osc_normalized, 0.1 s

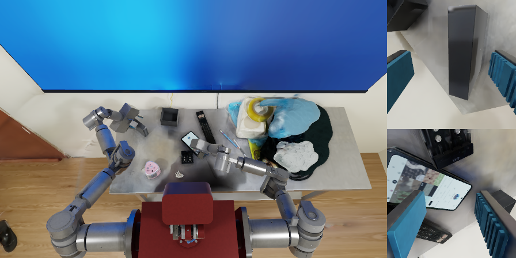R 444 -45 108, 38 37 -85, 19 86 47, 44. L 588 278 129, 31 -28 -91, -69 59 -42, 65. Camera -36 -6 1311, 44 -2 -90, -2 -100 1

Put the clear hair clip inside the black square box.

[0.000, 0.000, 0.000, 0.000, 0.000, 0.000, -0.21, -0.007, 0.026, 0.001, 0.030, -0.008, -0.011, -0.77]
